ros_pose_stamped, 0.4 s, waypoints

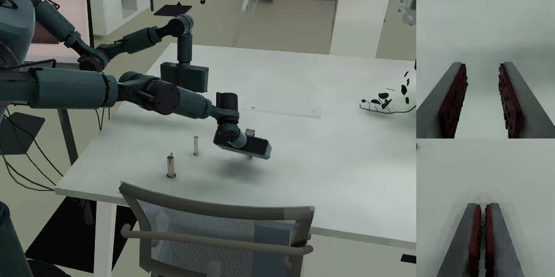R 655 -32 16, 49 53 -69, 73 -68 0, 2. L 507 195 80, -8 -11 -99, -79 62 -1, 19. Camera 181 -1015 754, 27 80 -54, 95 -32 0
right_pose: {position: {x: 0.6549, y: -0.0324, z: 0.0159}, orientation: {x: -0.843, y: -0.368, z: -0.360, w: 0.156}}
right_gripper: {position: 0.0021}
left_pose: {position: {x: 0.5073, y: 0.1948, z: 0.0804}, orientation: {x: 0.437, y: -0.897, z: 0.033, w: 0.060}}
left_gripper: {position: 0.0191}

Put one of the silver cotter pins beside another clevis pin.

right_pose: {position: {x: 0.6543, y: -0.0343, z: 0.0279}, orientation: {x: -0.844, y: -0.369, z: -0.355, w: 0.157}}
right_gripper: {position: 0.0000}
left_pose: {position: {x: 0.5051, y: 0.1945, z: 0.0784}, orientation: {x: 0.438, y: -0.896, z: 0.031, w: 0.062}}
left_gripper: {position: 0.0200}
